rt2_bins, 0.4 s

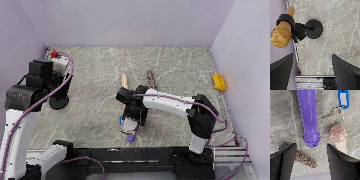R 208 -28 99, 5 6 -100, 30 95 7, 57. L 219 311 327, 73 11 -67, -17 -93 -33, 71. Camera -181 9 964, 51 -3 -86, -2 -100 3

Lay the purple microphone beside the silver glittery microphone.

0 127 129 127 127 128 129 90 131 158 125 101 119 175 47
